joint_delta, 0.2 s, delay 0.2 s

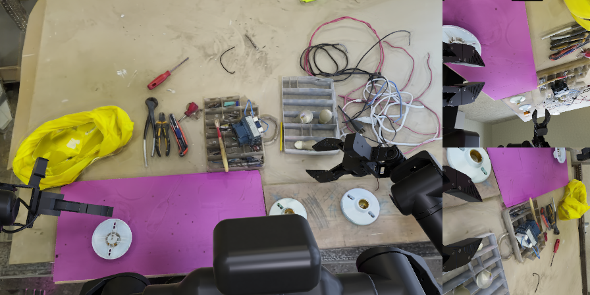R joints 21 -55 -11 -126 -19 34 56, 393 -234 116, 30 64 -71, 92 -38 5, 72. L joints 40 77 35 -101 63 68 -71, 277 353 155, -6 -82 -57, -29 -53 79, 31. Camera -2 58 1188, 39 -2 -92, -8 -100 -1

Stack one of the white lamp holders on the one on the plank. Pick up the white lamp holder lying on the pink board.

R565467498426527497515501 L538541460595454445414499
